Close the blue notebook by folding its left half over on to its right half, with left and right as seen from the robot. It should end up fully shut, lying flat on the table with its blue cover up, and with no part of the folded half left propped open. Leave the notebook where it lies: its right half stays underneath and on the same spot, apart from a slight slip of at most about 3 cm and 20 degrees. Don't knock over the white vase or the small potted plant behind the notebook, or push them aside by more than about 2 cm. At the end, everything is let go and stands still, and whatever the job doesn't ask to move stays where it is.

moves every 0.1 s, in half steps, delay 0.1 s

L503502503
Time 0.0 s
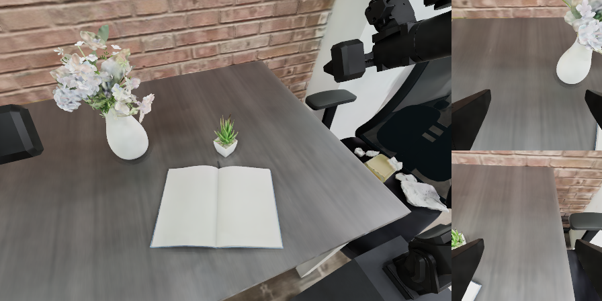C548 R561555360473562573594500535086 L414555305470563572593502537086

L512508505501500496500
L525516507503498490500
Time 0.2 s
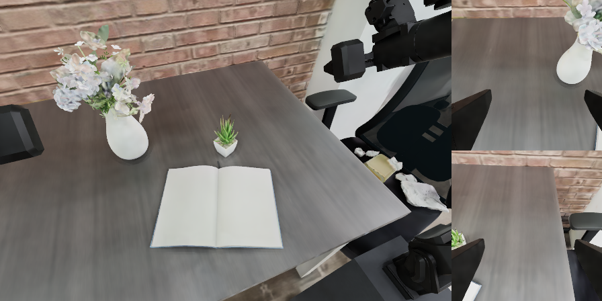C548 R561555360473562573594500535086 L414556305470563572593502537086

L537526512506496487500
L550534515507496482500
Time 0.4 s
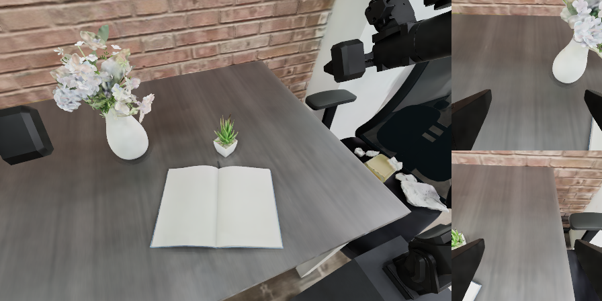C548 R561555360473562573594500535086 L417558306472563572592498538086

L560542515506496479500
L570548513507496475500
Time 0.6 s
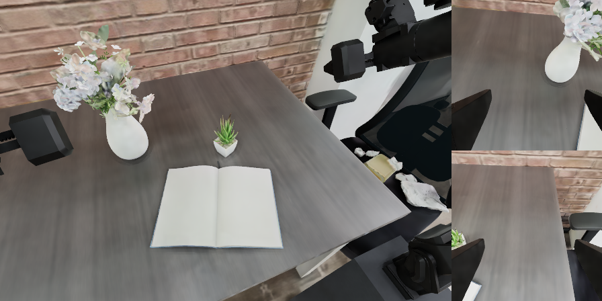C548 R561555360473562573594500535086 L422562308475563573591491539086

L575552510507494472500
L581558505507492469500
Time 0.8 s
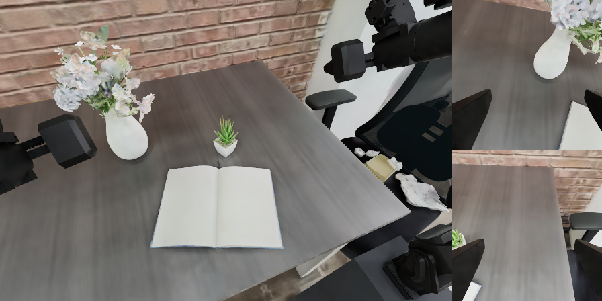C548 R561555360473562573594500535086 L429567309479563574589482541086

L589560498505492468500
L590564491507492467500
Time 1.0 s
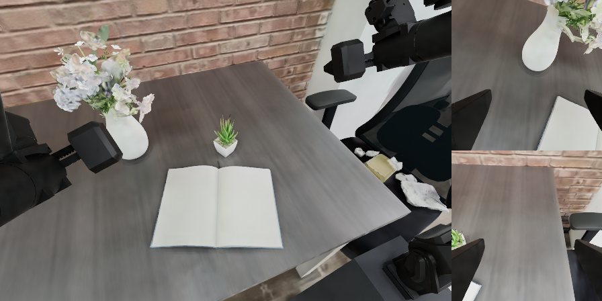C548 R561555360473562573594500535086 L437573309483564575586472543086

L591564484507492467500
L589566477505492465500
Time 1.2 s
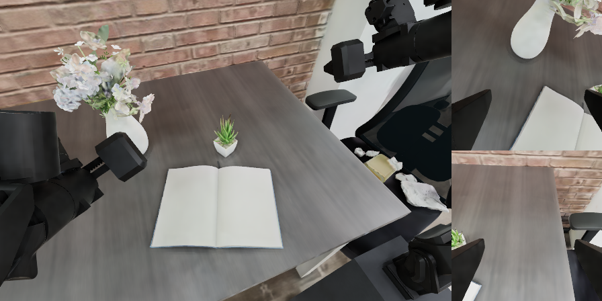C548 R561555360473562573594500535086 L446579308488564576581462545086

L585564469504492464500
L579562464504492464500
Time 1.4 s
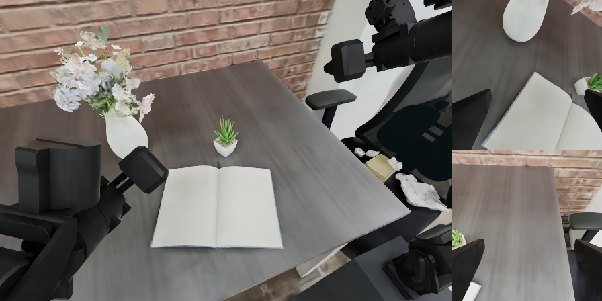C548 R561555360473562573594500535086 L455586305493564577574452547086

L573560459504492467500
L564558457503494468500
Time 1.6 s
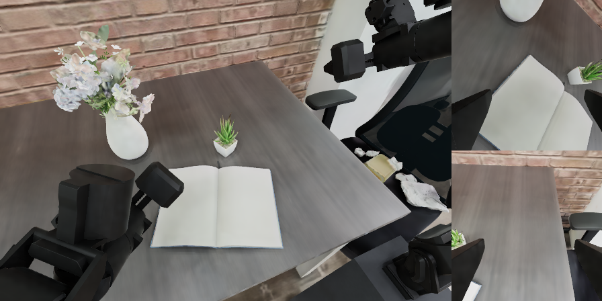C548 R561555360473562573594500535086 L463592301498563577567443548086

L554552456501494470500
L545548457500494472500
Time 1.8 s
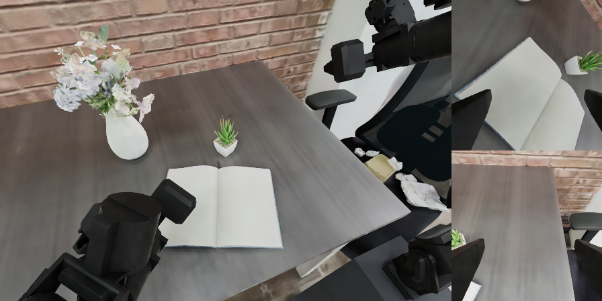C548 R561555360473562573594500535086 L469598297503563578559436549086

L539542459499496476500
L532536464499496479500
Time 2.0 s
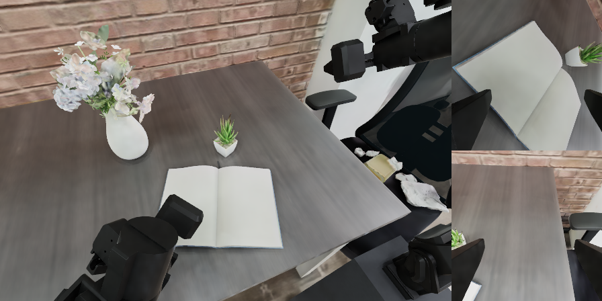C548 R561555360473562573594500535086 L473603292507562578552431550086

L524528471500496482500
L515518479500498487500
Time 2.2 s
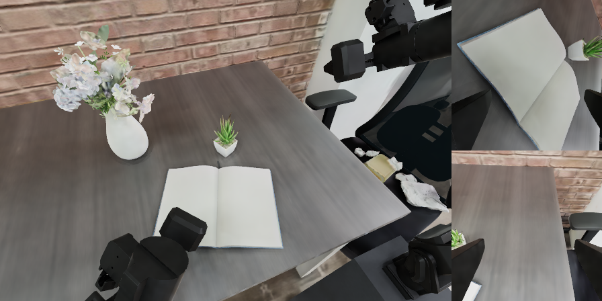C548 R561555360473562573594500535086 L476606289510562578546428551086

L507510488501500493500
L504502495
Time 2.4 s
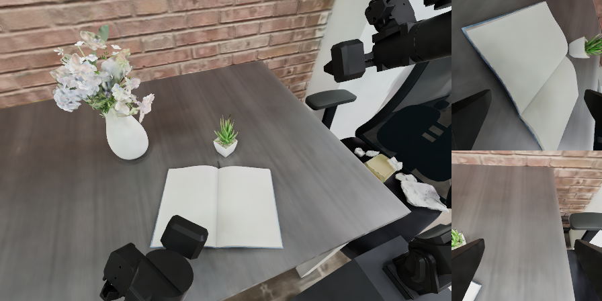C548 R561555360473562573594500535086 L477608287511561578543426552086

hold
hold
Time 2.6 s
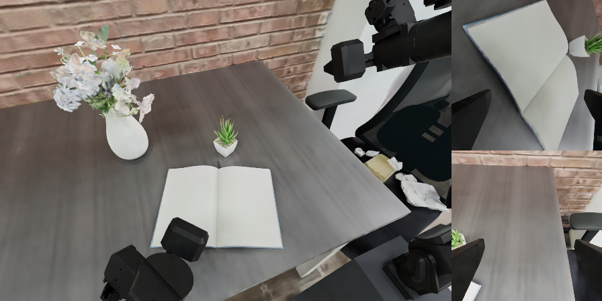C548 R561555360473562573594500535086 L477608287512561578543426551086

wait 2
L497510503498492493500
L493522505497486485500
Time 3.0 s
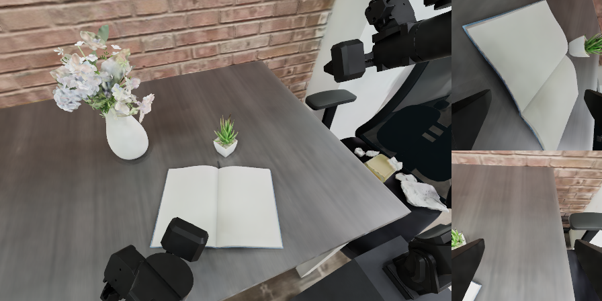C548 R561555360473562573594500535086 L477608287512561578542425552086

L492528506497482482500
L493520505499488489500
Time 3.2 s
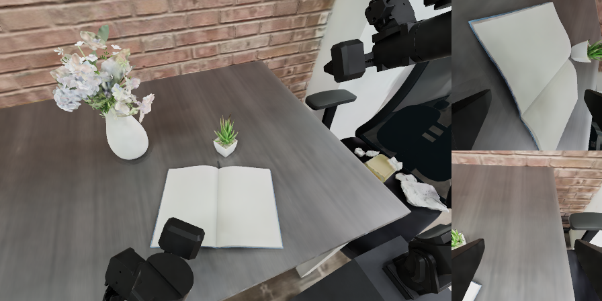C548 R561555360473562573594500535086 L477611287511561579534424555086

L492518509499484486500
L490522512498480480500
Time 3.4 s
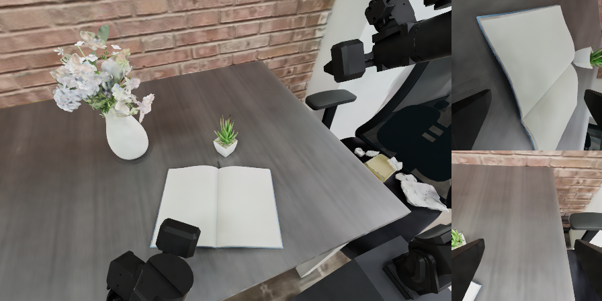C548 R561555360473562573594500535086 L476613288510561579528423557086

L491520514498480480500
L490516518498482483500
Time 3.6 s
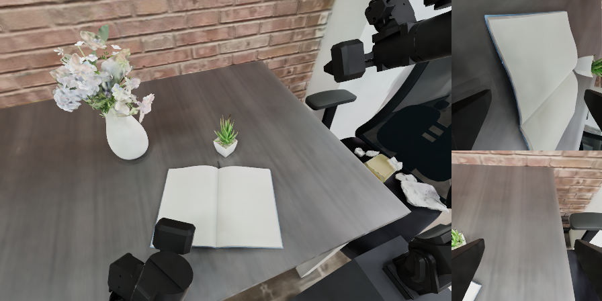C548 R561555360473562573594500535086 L475615289508561579518421559086

L492514522498480483500
L493508518499484489500
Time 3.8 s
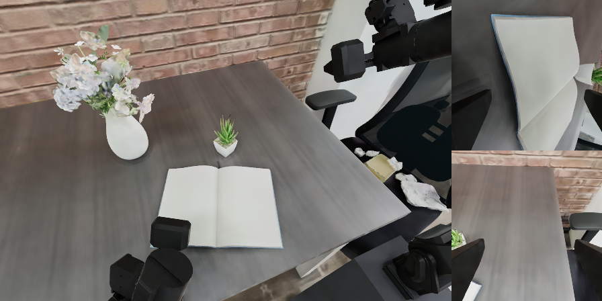C548 R561555360473562573594500535086 L474617291506561579511421560086

L498504519499492494500
L498504524500496500500
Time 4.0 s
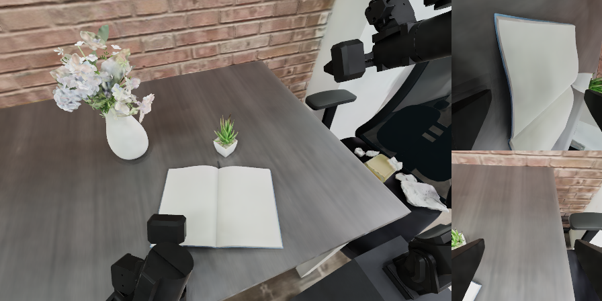C548 R561555360473562573594500535086 L473618293504561579503421561086

L500502518
L502502517500496500500
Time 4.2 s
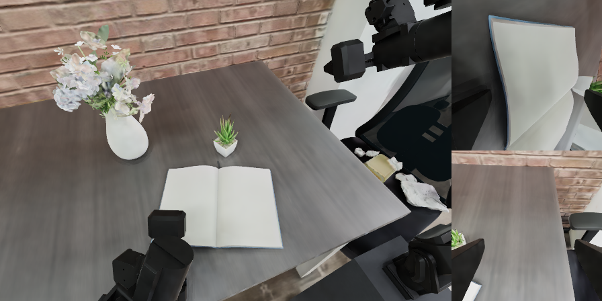C548 R561555360473562573594500535086 L473618295503561579503421561086

L501502521
L501498521
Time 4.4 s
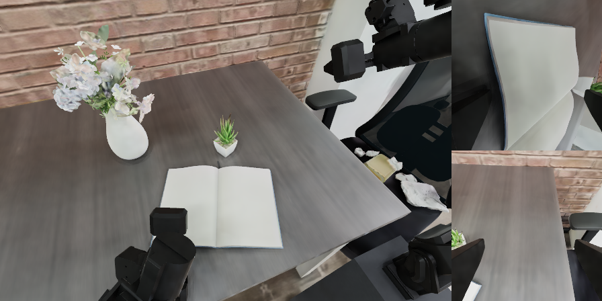C548 R561555360473562573594500535086 L473618296502561579503421561086

L500500513500498500500
L502496507503502503500
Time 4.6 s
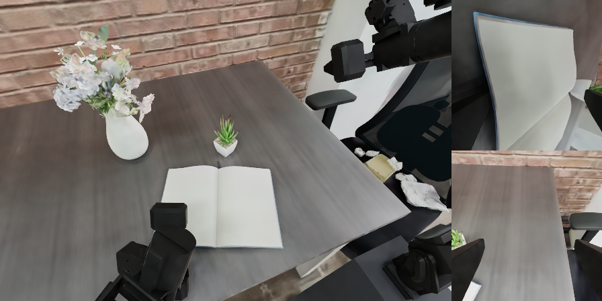C548 R561555360473562573594500535086 L473618298501561579501421561086

L504490501506506505500
L508482496510512510500
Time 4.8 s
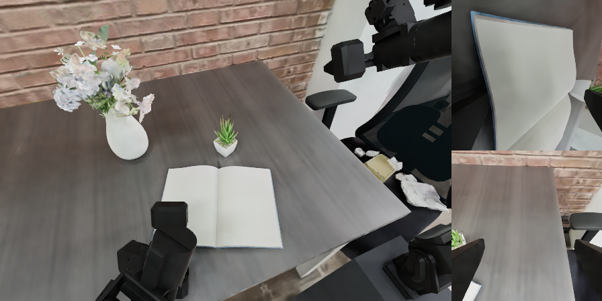C548 R561555360473562573594500535086 L473618299501560580503420560086

L513474497514518514500
L510480498511514509500
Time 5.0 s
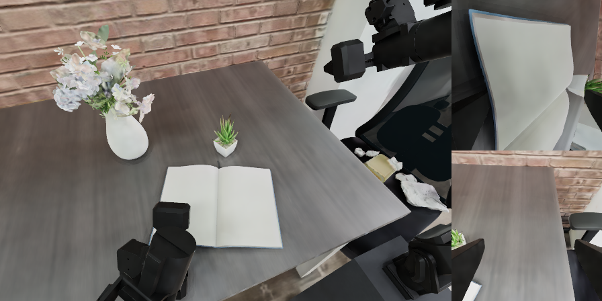C548 R561555360473562573594500535086 L474616298503558582509418557086

L511480496512514510500
L512476495513518513500
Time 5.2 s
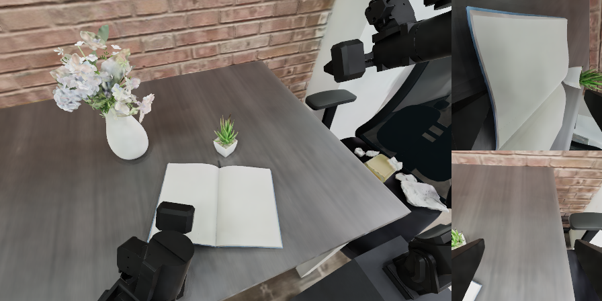C548 R561555360473562573594500535086 L475614298505554584515417553086

L512476495514518514500
L515476497509516515500
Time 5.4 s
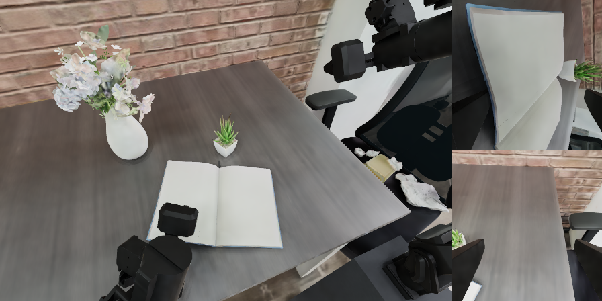C548 R561555360473562573594500535086 L476612298508551586522415548086

L518478497505516517500
L517480498503514515500
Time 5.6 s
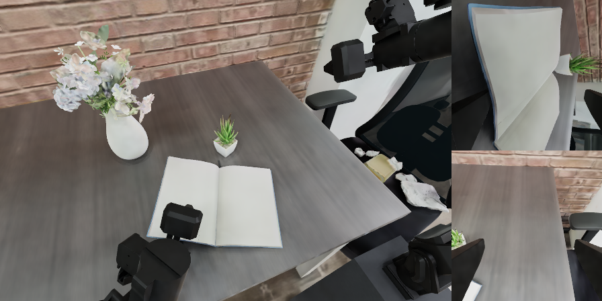C548 R561555360473562573594500535086 L478609298510549586529415545086

L517480498503514515500
L521478496503514515500
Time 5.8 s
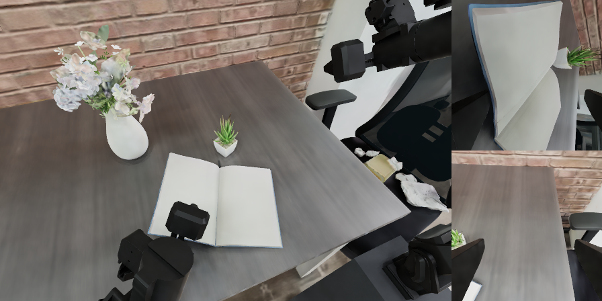C548 R561555360473562573594500535086 L479608297512549586536417543086

L520480498503514515500
L520482498503514515500
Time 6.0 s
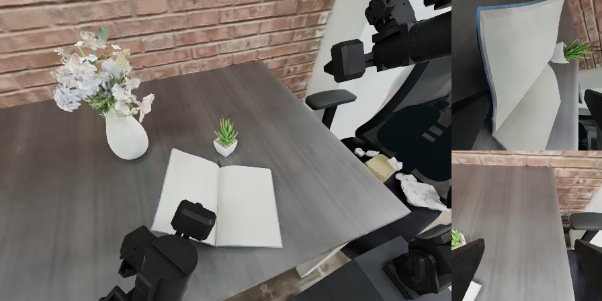C548 R561555360473562573594500535086 L481606297513549586542419540086

L523482498505516517500
L520484498503512513500
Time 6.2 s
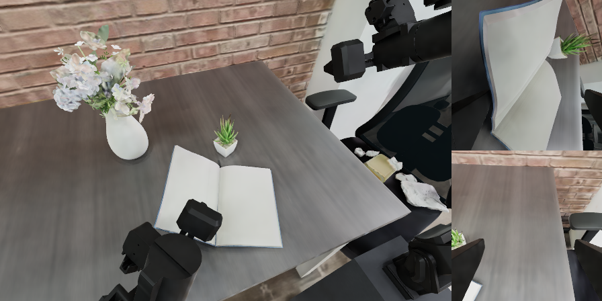C548 R561555360473562573594500535086 L483604297515550586548421537086

L518486497503512513500
L524484496503516515500
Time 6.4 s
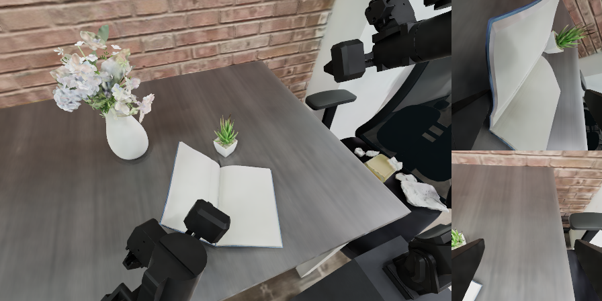C548 R561555360473562573594500535086 L485603297517549585554423534086

L517490498504512511500
L507496501502504504500
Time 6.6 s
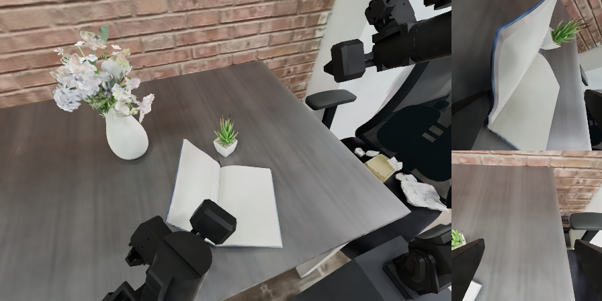C548 R561555360473562573594500535086 L487601297518549585559425531086

L500500500
hold
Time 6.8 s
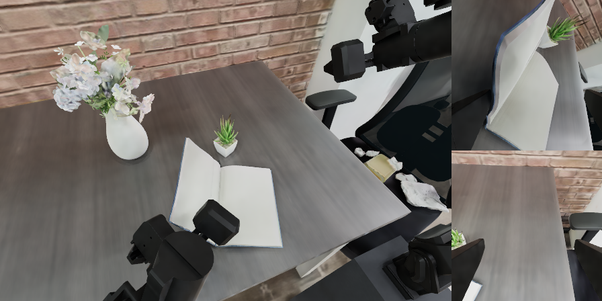C548 R561555360473562573594500535086 L488601297519549585560426530086

hold
hold
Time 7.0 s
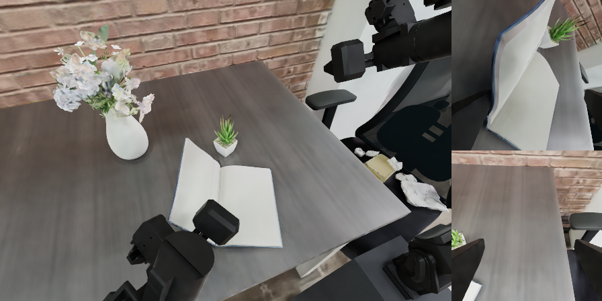C548 R561555360473562573594500535086 L488601297518549585560426530086

L513494497502508507500
L524490496504514514500
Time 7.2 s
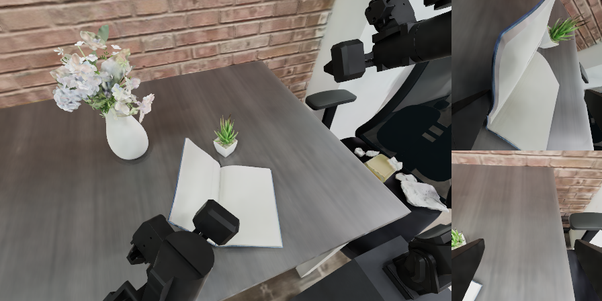C548 R561555360473562573594500535086 L488601297519549585560426530086

L521490496504514514500
L520494501503512513500
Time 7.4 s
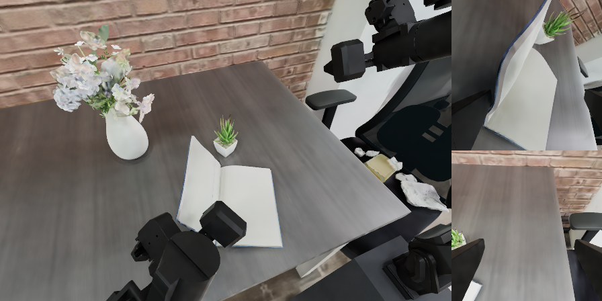C548 R561555360473562573594500535086 L491600296521549585566429525086

L525498505503514515500
L522498505504510514500
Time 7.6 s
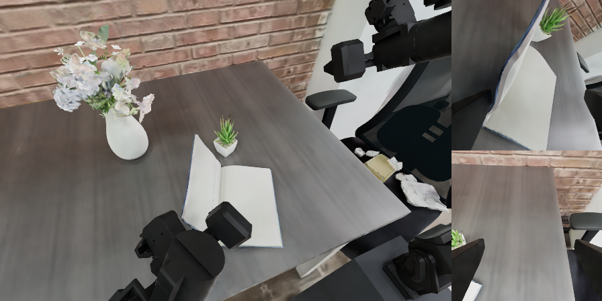C548 R561555360473562573594500535086 L492599296522549584569431522086

L522504505504510514500
L526506506504512514500
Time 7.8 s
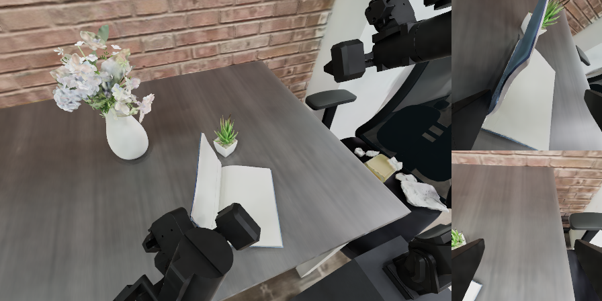C548 R561555360473562573594500535086 L495599297523549584574435518086

L522504505504512511500
L520506504504512514500
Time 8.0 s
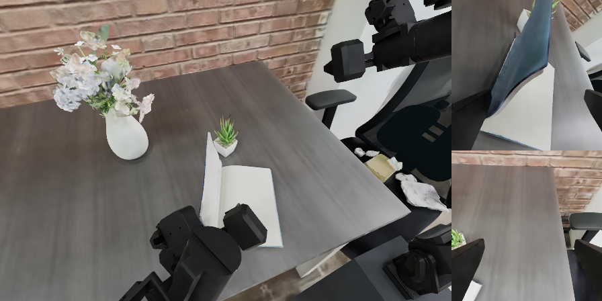C548 R561555360473562573594500535086 L497600297525549583577438514086

L523508506505512517500
L519508505504510514500
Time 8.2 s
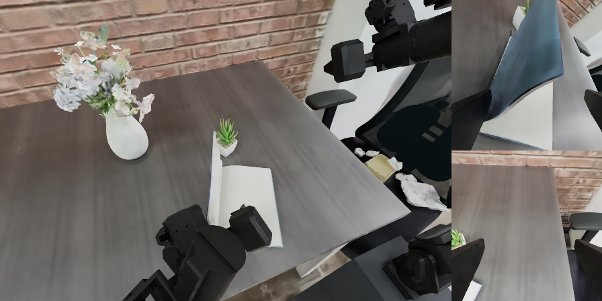C548 R561555360473562573594500535086 L499601298526550583580441510086

L519510505505510512500
L522514505507512516500
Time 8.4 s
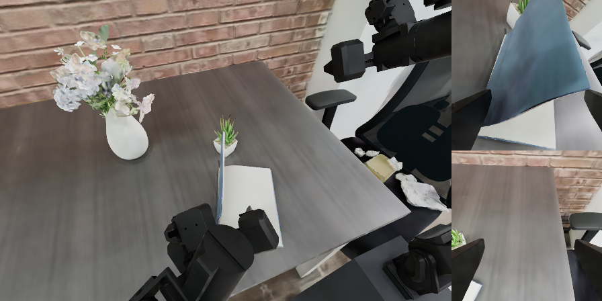C548 R561555360473562573594500535086 L502601298527549583584445506086

L516508503505510512500
L514510501504510514500
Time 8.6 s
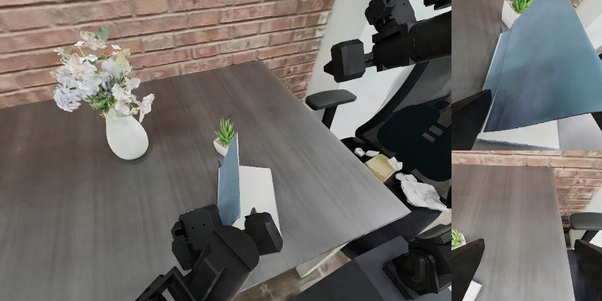C548 R561555360473562573594500535086 L504603299528549583586450501086

L519514502505512517500
L523516506508516522500
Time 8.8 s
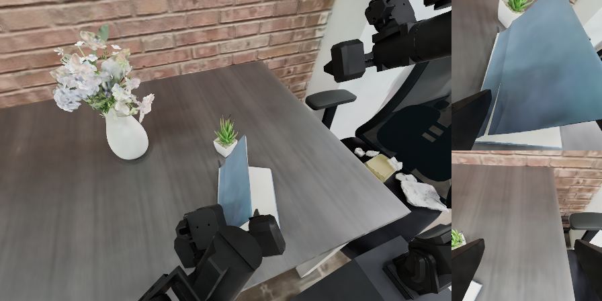C548 R561555360473562573594500535086 L505604299529549582588453497086

L524514509510518526500
L516508508508512519500
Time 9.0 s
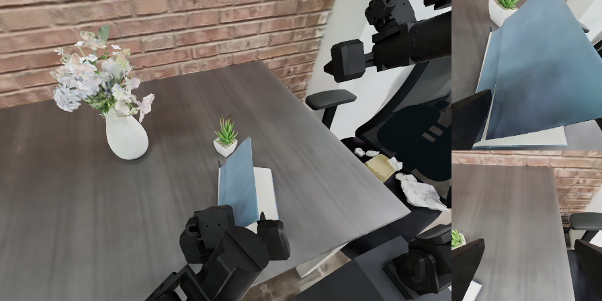C548 R561555360473562573594500535086 L508605299530549582591461490086

L512508505508512522500
L510512503511516527500
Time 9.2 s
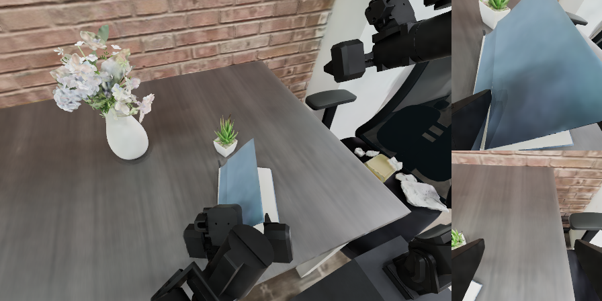C548 R561555360473562573594500535086 L510606300530549582593468485086

L512514505513520531500
L513518506513520531500
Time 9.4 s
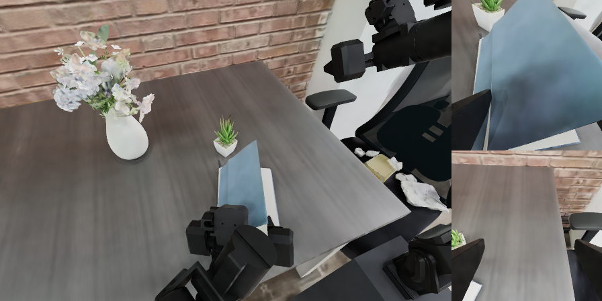C548 R561555360473562573594500535086 L511607300530549582595478478086

L513518506513520531500
L513518503515520533500
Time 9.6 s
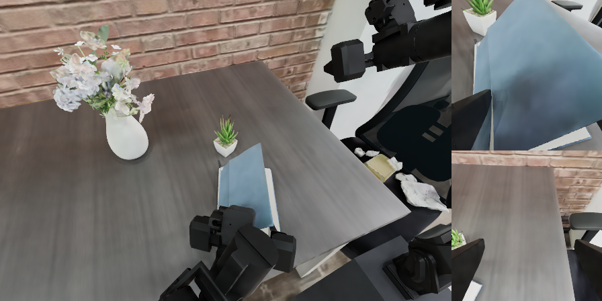C548 R561555360473562573594500535086 L512609301531549581595489470086

L513516503515520533500
L513516503513520531500
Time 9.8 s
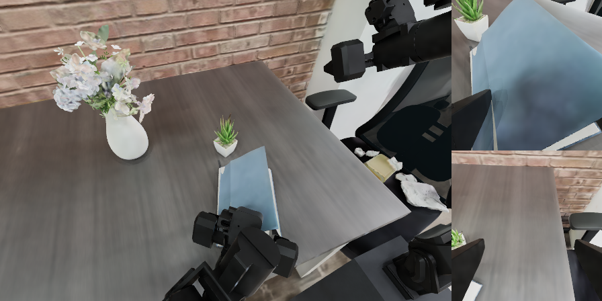C548 R561555360473562573594500535086 L514611301532549581593501463086

L515514504513518531500
L516516503513518531500
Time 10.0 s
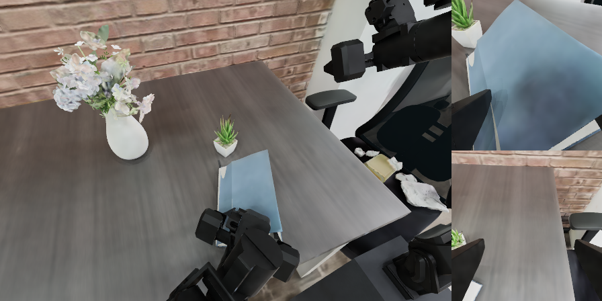C548 R561555360473562573594500535086 L515613301532549581589513457086

L514514501513520531500
L512512502513520531500
